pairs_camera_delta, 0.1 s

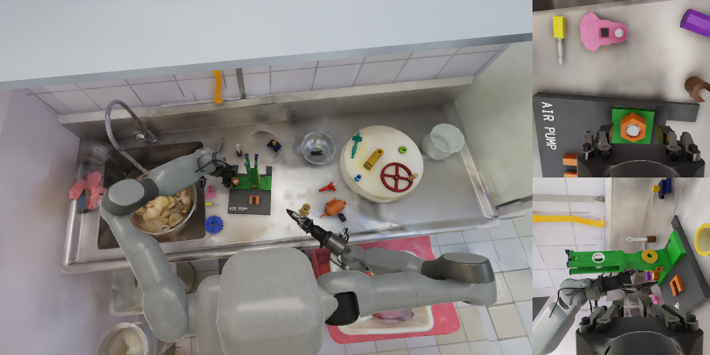R 92 140 1112, -76 -52 38, 15 43 89, 24. L -151 18 1316, 27 31 91, -4 -94 33, 59. Camera 1285, -2 -34 -94

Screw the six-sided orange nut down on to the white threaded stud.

R: position x=+0 y=+0 z=+0 grip=-1 | L: position x=+1 y=+1 z=-1 rotation rx=-0.2 ry=+0.0 rz=+0.2 grip=+1
